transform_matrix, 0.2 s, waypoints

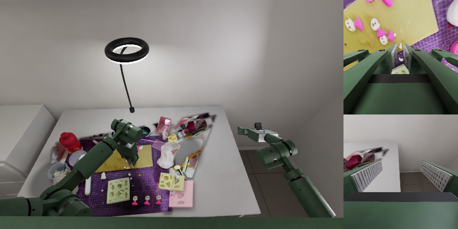R 671 -429 174, 75 -2 -66, -2 -100 2, 85. L 520 211 50, 0 0 -100, -35 -94 0, 15. Base. Camera 114 -2 905, 67 -1 -74, 0 -100 1
right matrix: 0.663 -0.018 0.749 0.671 0.001 -1.000 -0.024 -0.429 0.749 0.016 -0.663 0.174; gripper: 0.085
left matrix: 0.935 -0.354 0.003 0.520 -0.354 -0.935 0.003 0.211 0.002 -0.004 -1.000 0.050; gripper: 0.015
base: 0.000 0.000 0.000

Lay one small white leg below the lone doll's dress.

left matrix: 0.933 -0.359 0.003 0.521 -0.359 -0.933 0.002 0.210 0.002 -0.003 -1.000 0.041; gripper: 0.017
